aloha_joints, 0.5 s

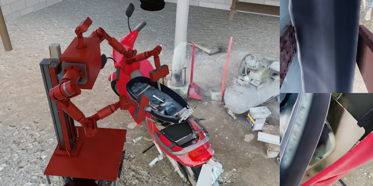R joints 118 -102 -106 -88 4 71 39, 486 -64 729, 66 33 -67, -13 -83 -54, 82. L joints -131 -80 -76 81 -20 -107 32, 527 284 736, 21 -7 -98, 71 70 10, 39. Camera 548 -1556 1937, -9 82 -56, 99 11 0
[-2.292, -1.400, -1.328, 1.419, -0.350, -1.860, 0.560, 0.42, 2.053, -1.781, -1.850, -1.533, 0.061, 1.232, 0.679, 0.87]

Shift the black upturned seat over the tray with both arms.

[-2.292, -1.400, -1.328, 1.419, -0.350, -1.860, 0.560, 0.00, 2.046, -1.808, -1.943, -1.538, -0.014, 1.246, 0.903, 0.88]
